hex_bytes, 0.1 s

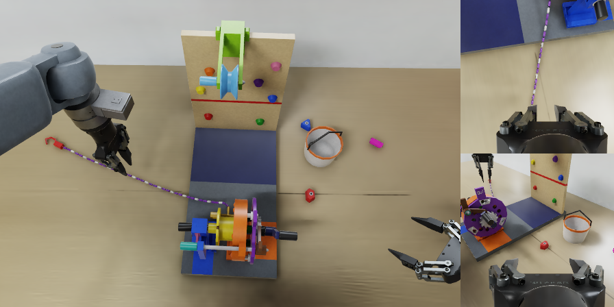R 332 736 190, -60 58 55, 68 0 74, 82. L -240 808 365, 12 98 -14, -23 -11 -97, 28. Camera 913, 0 90 45, 100 0 0

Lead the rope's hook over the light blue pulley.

8008008008008008003376A87AF80D84274B855B8B
